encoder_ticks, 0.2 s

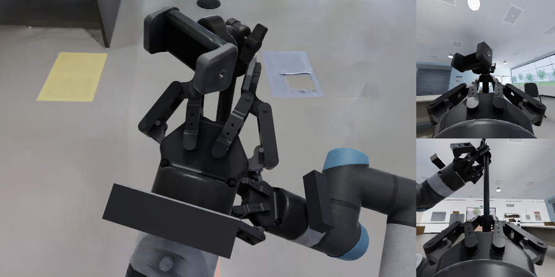R joints -196 -85 62 91 -32 -244, 339 7 834, 4 87 50, 100 -4 0, 31. L joints -272 -88 39 -200 -32 67, 337 9 1048, 84 -22 50, -25 -97 -2, 31. Camera 86 28 1242, 64 -1 -76, 4 -100 4
-178,1082,2749,3085,1682,-728,31,-1046,1052,2492,-230,1680,2806,31

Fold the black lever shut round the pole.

-142,1211,2537,2962,1600,-484,0,-1047,1057,2481,-224,1682,2807,0
